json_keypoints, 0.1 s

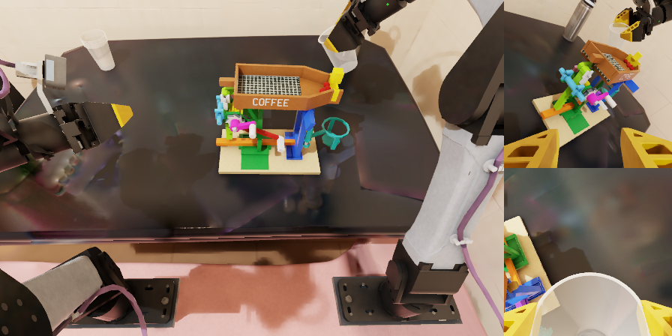R 467 -168 245, 35 57 -75, 89 -46 6, 62. L 247 221 237, 62 -77 -17, -58 -59 55, 37. Camera -81 11 547, 57 -1 -82, -1 -100 0
{"right": {"points": [425.8, -235.8, 334.5, 431.1, -148.9, 242.3, 503.6, -186.7, 247.2]}, "left": {"points": [172.8, 313.1, 256.9, 230.4, 204.2, 252.2, 263.6, 237.8, 220.8]}}

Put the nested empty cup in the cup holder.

{"right": {"points": [397.4, -294.9, 320.5, 411.6, -182.1, 265.0, 483.0, -218.6, 267.0]}, "left": {"points": [172.9, 313.2, 256.9, 230.6, 204.4, 252.1, 263.5, 237.7, 221.0]}}
